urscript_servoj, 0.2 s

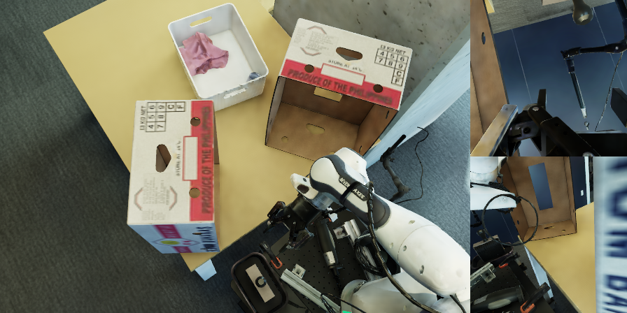R joints -20 -23 9 -157 59 97 -121, 319 153 314, -10 86 -50, -97 3 25, 70. Camera 241 366 1509, 28 -22 -93, -61 -79 1
servoj([-0.3471, -0.4044, 0.1520, -2.7339, 1.0211, 1.6891, -2.1068])
rq_move(54)

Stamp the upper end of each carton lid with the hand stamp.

servoj([-0.2800, -0.3952, 0.2319, -2.7813, 0.9755, 1.8182, -2.3516])
rq_move(53)
